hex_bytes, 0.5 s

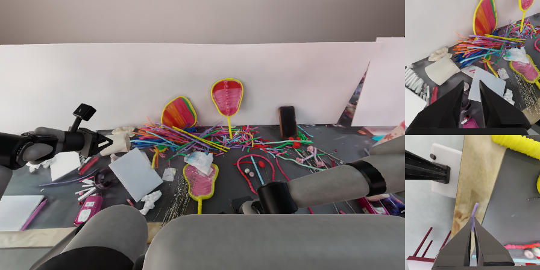R 122 564 141, -9 100 -2, -25 0 97, 5. L -333 388 354, 31 69 65, 91 -1 -42, 30. Base. Camera 592, 0 71 70, 100 0 0

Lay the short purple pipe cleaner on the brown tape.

8027A68AC7FD8057FDFBF800800800800800800AAE800800800
